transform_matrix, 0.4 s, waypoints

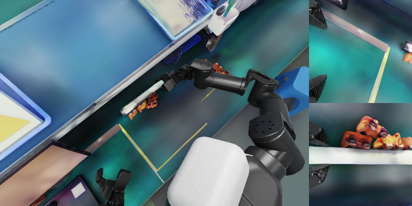R 510 -243 27, 40 38 -84, 90 1 44, 38. L 294 261 92, 56 -12 -82, -75 -48 -44, 92. Camera 214 40 1007, 22 -19 -96, -65 -76 0
right matrix: -0.177 0.900 0.399 0.510 0.926 0.015 0.378 -0.243 0.334 0.437 -0.835 0.027; gripper: 0.038
left matrix: 0.342 -0.755 0.560 0.294 -0.867 -0.483 -0.121 0.261 0.361 -0.444 -0.820 0.092; gripper: 0.092

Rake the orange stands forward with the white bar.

right matrix: -0.152 0.936 0.318 0.481 0.925 0.021 0.380 -0.243 0.349 0.352 -0.868 0.024; gripper: 0.033
left matrix: 0.344 -0.754 0.559 0.294 -0.867 -0.484 -0.120 0.261 0.361 -0.444 -0.820 0.091
